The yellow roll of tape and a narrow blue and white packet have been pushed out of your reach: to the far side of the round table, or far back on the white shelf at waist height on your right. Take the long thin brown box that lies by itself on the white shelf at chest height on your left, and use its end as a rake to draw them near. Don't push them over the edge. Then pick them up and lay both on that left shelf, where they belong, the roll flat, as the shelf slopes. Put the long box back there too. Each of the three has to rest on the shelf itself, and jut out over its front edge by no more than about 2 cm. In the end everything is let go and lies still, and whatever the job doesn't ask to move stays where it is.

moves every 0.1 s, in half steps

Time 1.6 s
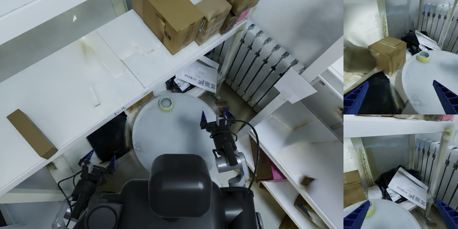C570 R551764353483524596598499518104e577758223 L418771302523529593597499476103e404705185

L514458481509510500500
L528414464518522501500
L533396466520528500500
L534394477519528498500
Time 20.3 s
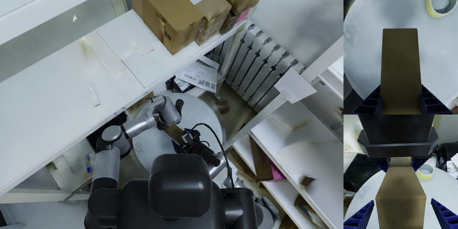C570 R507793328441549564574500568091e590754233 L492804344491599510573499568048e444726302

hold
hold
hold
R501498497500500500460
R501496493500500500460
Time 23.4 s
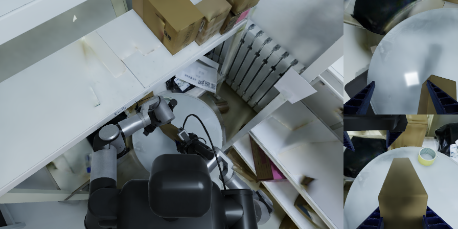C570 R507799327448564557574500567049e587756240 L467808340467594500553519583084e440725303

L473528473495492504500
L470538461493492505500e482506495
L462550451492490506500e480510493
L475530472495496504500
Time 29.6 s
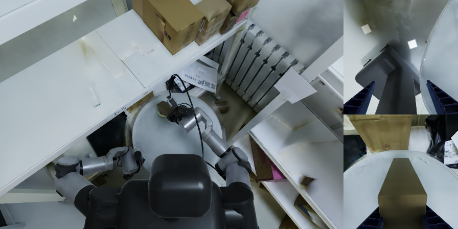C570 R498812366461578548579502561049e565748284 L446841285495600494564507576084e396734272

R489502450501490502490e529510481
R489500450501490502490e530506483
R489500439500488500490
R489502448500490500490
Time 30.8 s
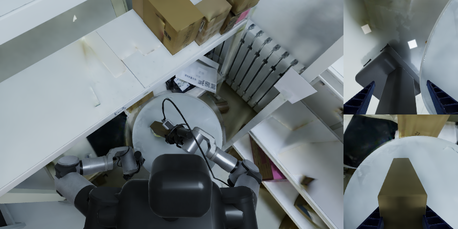C570 R492812335451578539564502577049e577753270 L446841285495600494564507576084e396734272

R489502448500490500490
R489500450500490500490
R489500439500488500490
R489502448500492500490
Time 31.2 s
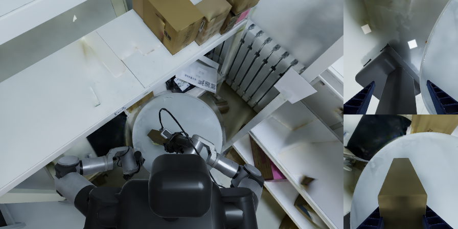C570 R490812324448578535559502581049e579754266 L446841285495600494564507576084e396734272

R496478480
R498452496
R497438503
R498436505
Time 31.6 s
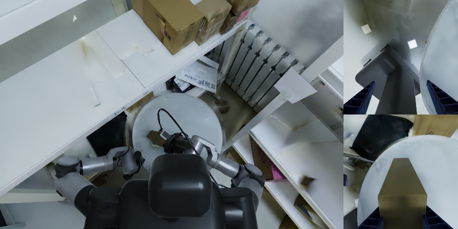C570 R490804322449578535558502581049e580753267 L446841285495600494564507576084e396734272

R500438504
R497438503
R497462503
R500486504
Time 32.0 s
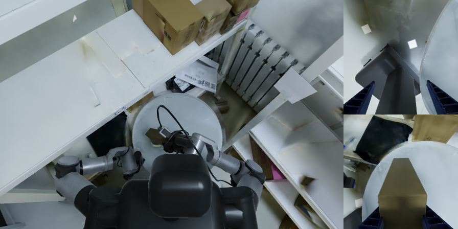C570 R490795322448578535558502581049e580752271 L446841285495600494564507576084e396734272

R501498502
Re495506493
hold
hold
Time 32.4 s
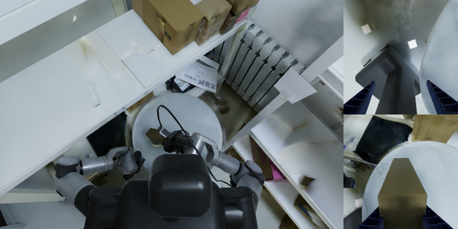C570 R490795322448578535558502581049e580752269 L446841285495600494564507576084e396734272

hold
hold
R530500500506504508490
R559502501509510516490
R578508499511512515490
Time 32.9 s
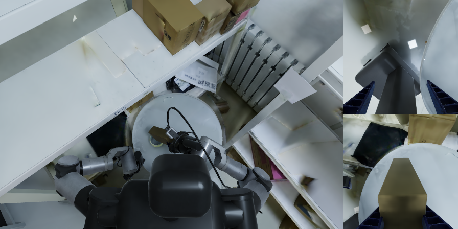C570 R497795323444572541561502579049e588751261 L446841285495600494564507576084e396734272

R571508493511512515490
R571514487510514513490
R572516484508514514490
R547510488506508508490
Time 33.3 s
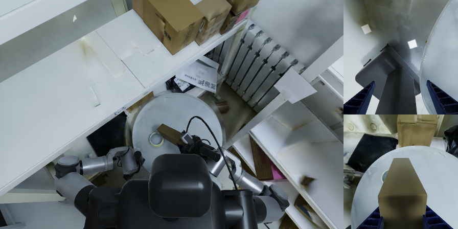C570 R511797321442563551568503573049e600747243 L446841285495600494564507576084e396734272

R548510486504510505490
R556506483508512508490
R573516477506514508490
R547510484504510505490
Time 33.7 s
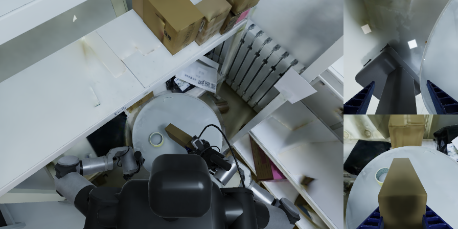C570 R522799318443558558573504568049e606741231 L446841285495600494564507576084e396734272

R549508483503510503490
R559498479505514507490
R573502473505516507490
R546502480503510503490
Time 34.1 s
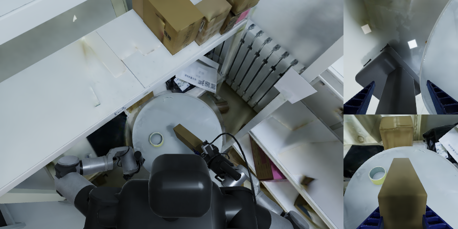C570 R533798314446553565579504562049e608734219 L446841285495600494564507576084e396734272

R548502479503510501490
R558492477506514504490
R570492470506518504490
R546496480503512503490
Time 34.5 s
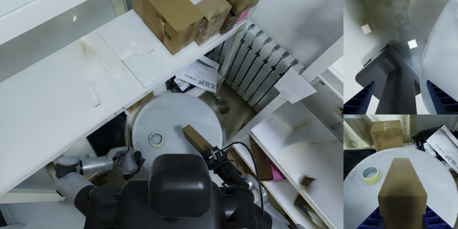C570 R543797309451549572584504554049e608727209 L446841285495600494564507576084e396734272

R545494478503512501490
R557486475503514503490
R567484469503518503490
R546490480503512501490
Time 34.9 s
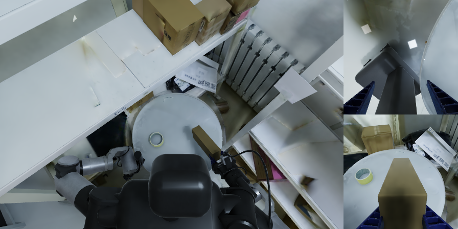C570 R554794305457546578589504546049e606719201 L446841285495600494564507576084e396734272

R542488477503512501490
R554478474505514502490
R565478468503516503490
R545486478503512501490
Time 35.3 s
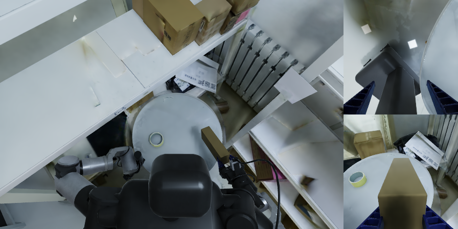C570 R564790300464543583592505538049e604711194 L446841285495600494564507576084e396734272

R544486476502512499490
R553476473503516501490
R562472467503518501490
R541482478503512501490
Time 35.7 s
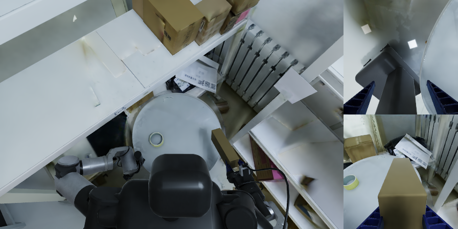C570 R573785295472541587596505529049e600704189 L446841285495600494564507576084e396734272

R540482476501512502490
R553474471503516501490
R561470465502518499490
R540482476500512500490
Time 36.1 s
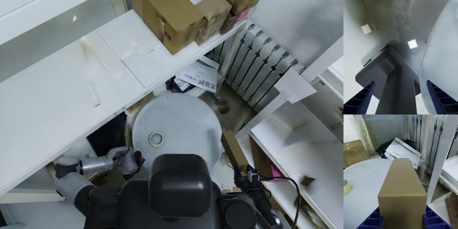C570 R583780289480539590598505520049e597696185 L446841285495600494564507576084e396734272

R540482476500512500490
R551472471502516499490
R560470463500518500490
R539480474500512500490
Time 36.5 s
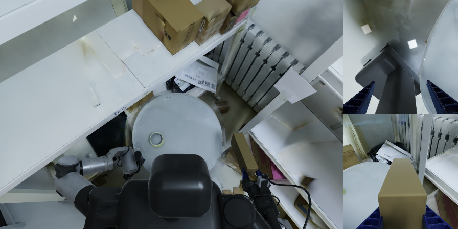C570 R592775284489538592599506510049e593689182 L446841285495600494564507576084e396734272

R541482474499514498490
R552474469499518498490
R560468463497520499490
R540478476500512500490
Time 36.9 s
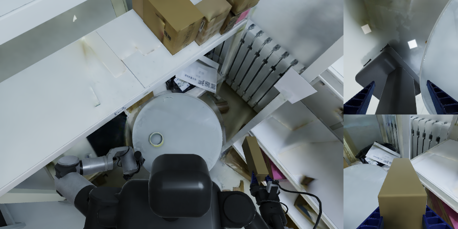C570 R601770278499539592600505499049e588682180 L446841285495600494564507576084e396734272

R539480474499514498490
R551478467497518499490
R559472461496522500490
R541482474497514499490
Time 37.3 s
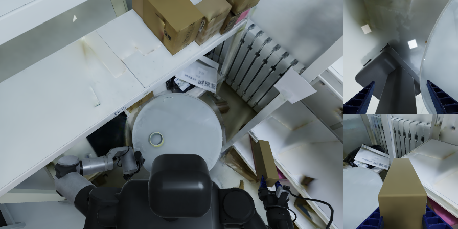C570 R610766273509540591599505488049e584677179 L446841285495600494564507576084e396734272

R541484474497514499490
R553478466496520500490
R565476459496524500490
R541484474497516499490
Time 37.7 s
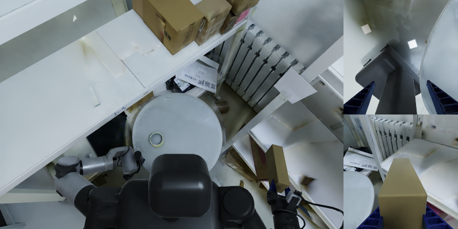C570 R620762267521542588596505474049e579672179 L446841285495600494564507576084e396734272

R543486473496516500490
R555484465494522501490
R562482462493524499490
R562484462492526501490
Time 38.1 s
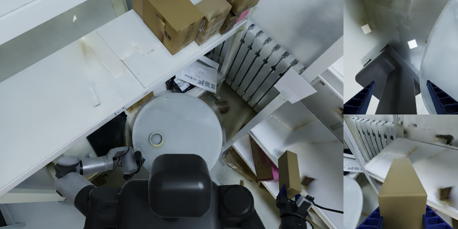C570 R631759260534546582591505459049e576669179 L446841285495600494564507576084e396734272

R564484461493528503490
R556484467494524501490
R556486469494524501490
R562488467493528503490
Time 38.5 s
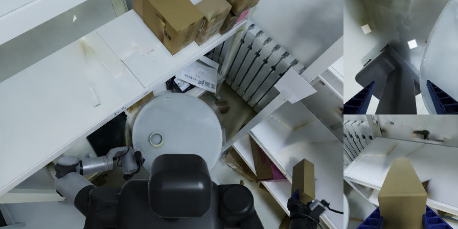C570 R642756253548551572582505442049e573667179 L446841285495600494564507576084e396734272

R551490471494522502490
R550488474496524502490
R562488467494530502490
R547488478496522502490
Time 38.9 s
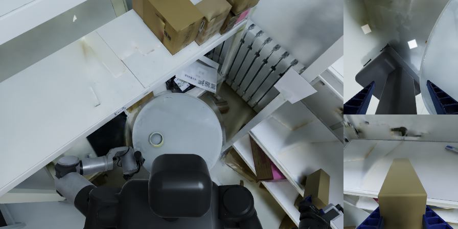C570 R653755247558555560570504428049e570670177 L446841285495600494564507576084e396734272

R547488478496522502490
R559490466495532504490
R543488479498522501490
R541486480498522501490
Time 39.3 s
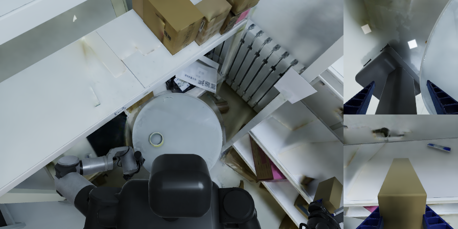C570 R662754242566558547556504417050e570678174 L446841285495600494564507576084e396734272

R549488468495530504490
R539486479498520501490
R531488482498518501490
R531490476499524503490
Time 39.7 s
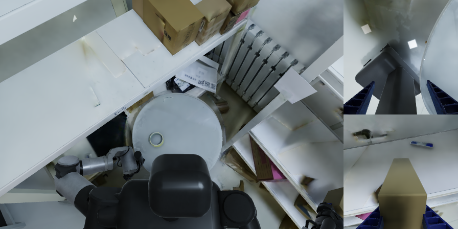C570 R669752237571561534541503409050e572683174 L446841285495600494564507576084e396734272

R532486478498522501490
R520490485498512501490
R516490487498510501490
R514492483499514503490
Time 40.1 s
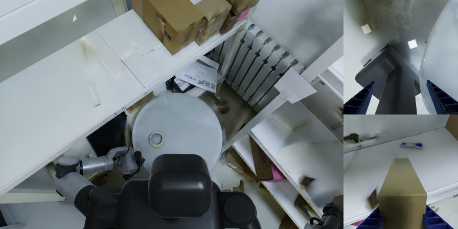C570 R672751234574563526531503405050e575685174 L446841285495600494564507576084e396734272

R514492483498512501490
R513492486500510500490
R512492486500510500490
R512492486498510501490
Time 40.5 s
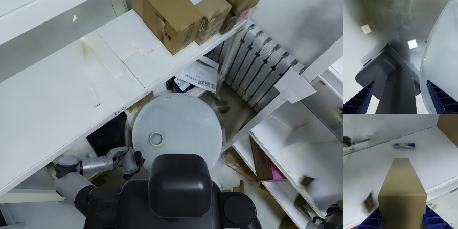C570 R674749232575563521524503403050e576685175 L446841285495600494564507576084e396734272

R512492486498510501490
R509494490500506500490
R505496496
R503498497
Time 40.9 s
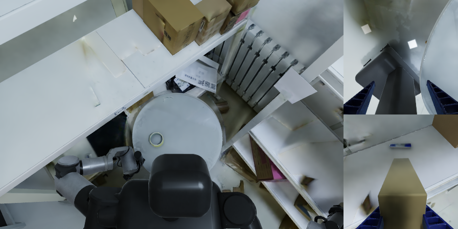C570 R675749230575564518521503402050e578685175 L446841285495600494564507576084e396734272

R503498497
R503498497
R503498497
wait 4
R527506508499500498490
R557512517500502496490
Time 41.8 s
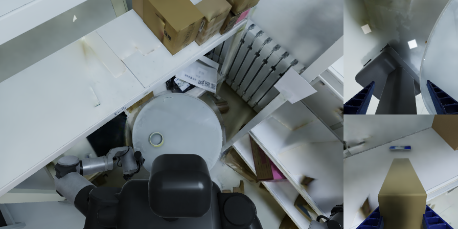C570 R679749231576562518521503402050e580686176 L446841285495600494564507576084e396734272

R567518519500502496490
R566520517501502497490
R568518516500502496490
R569518518500502496490
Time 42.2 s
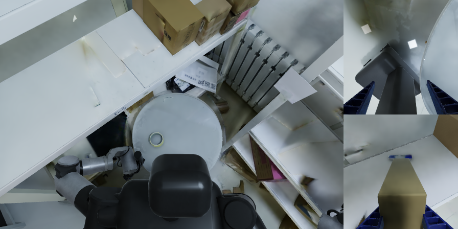C570 R693752235578560517520502402050e592692181 L446841285495600494564507576084e396734272

R566520517500502496490
R566518517500502496490
R566518517500504496490
R569518518500502496490
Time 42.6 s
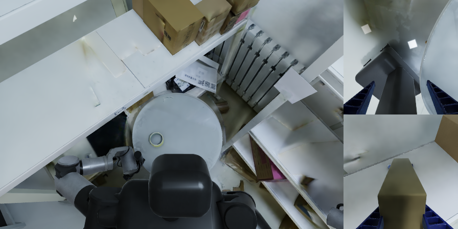C570 R707755239581557516518502402050e601698189 L446841285495600494564507576084e396734272

R567518519502502495490
R566518517
R567518519500502496490
R569516518
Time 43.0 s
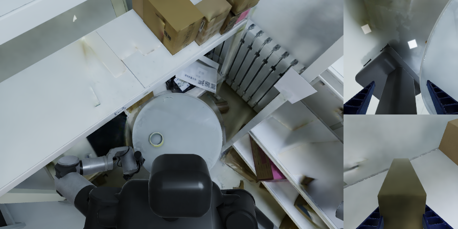C570 R721758243583554516517503402050e609702198 L446841285495600494564507576084e396734272

R567520515500502496490
R565526515500504496490
R562536512500504496490
R536522508
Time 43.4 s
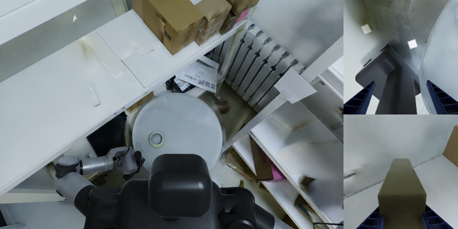C570 R734763246585551515516503401050e616707210 L446841285495600494564507576084e396734272

R513528499
R504538500
R503546501
R502546499
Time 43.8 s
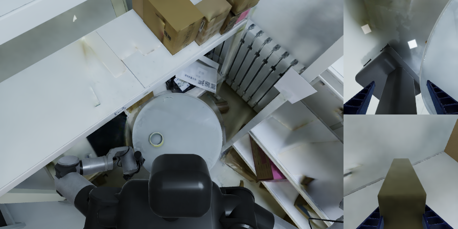C570 R735770246585551515515503401050e617711214 L446841285495600494564507576084e396734272

R483526507499506503490
R465506511498514505490
R458492523500514504490
R458492523500514504490
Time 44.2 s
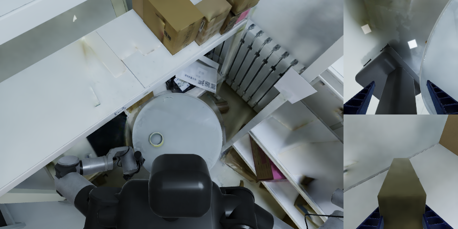C570 R729772248584553506505503400050e615714213 L446841285495600494564507576084e396734272

R453492522500518504490
R450492526501520506490
R445490539501526508490
R442486547500530511490
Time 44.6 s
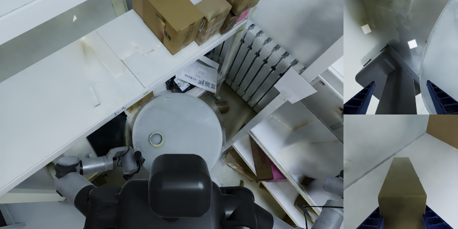C570 R718770252581558490486503401049e616716215 L446841285495600494564507576084e396734272

R441486556500530511490
R445486554502530510490
R466492537501516506490
R465490535501516506490
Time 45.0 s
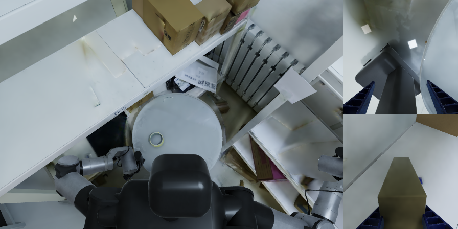C570 R709768261574563477468503405049e619716226 L446841285495600494564507576084e396734272

R452492534502526510490
R466490537502516506490
R466492532502514506490
R452490536504522509490
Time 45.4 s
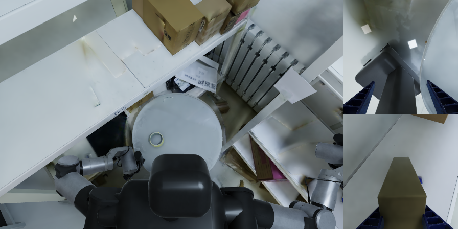C570 R700767267566568468454503411049e621715235 L446841285495600494564507576084e396734272

R467490534503514507490
R469490533502512506490e506480539
R454492535504520509490e505476548
R468490531502512506490
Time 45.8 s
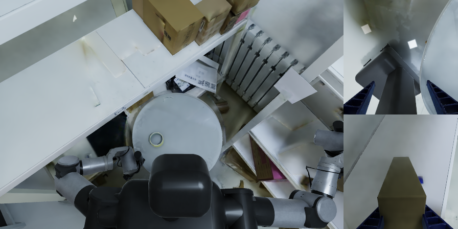C570 R692765275558573464445503417049e621713244 L446841285495600494564507576084e396734272

R467490530502512506490
R452490536504518509490
R466490532505512507490
R468492531505510507490e501474528
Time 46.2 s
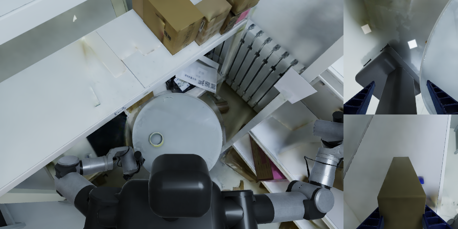C570 R684764282550577462437503422049e621711252 L446841285495600494564507576084e396734272

R457492536505514507490e499470533
R471488528502510504490
R494470502
R510448487
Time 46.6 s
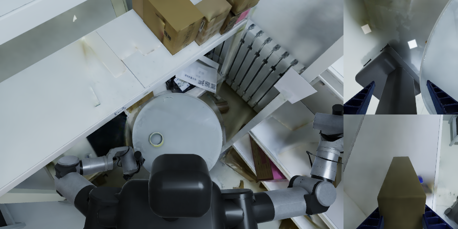C570 R680760286546580461433502426049e621706256 L446841285495600494564507576084e396734272

R516434487e510442489
R518436481
R513462486
R503490492
